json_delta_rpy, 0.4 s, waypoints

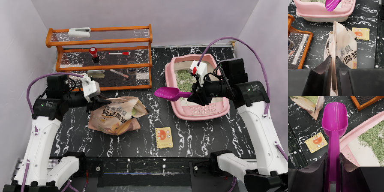R 221 -167 282, 36 72 -60, 89 -45 0, 20. L 206 156 275, 28 -91 -30, -96 -26 -12, 7. Camera -166 10 934, 51 1 -86, 0 -100 -1

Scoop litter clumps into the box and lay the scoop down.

{"right": {"position": {"x": -22.1, "y": 2.3, "z": -11.5}, "rotation": {"roll": 0.2, "pitch": 4.6, "yaw": 8.8}, "grip": 0.00}, "left": {"position": {"x": -4.5, "y": -7.9, "z": 23.4}, "rotation": {"roll": -2.4, "pitch": -6.0, "yaw": -3.7}, "grip": 0.00}}
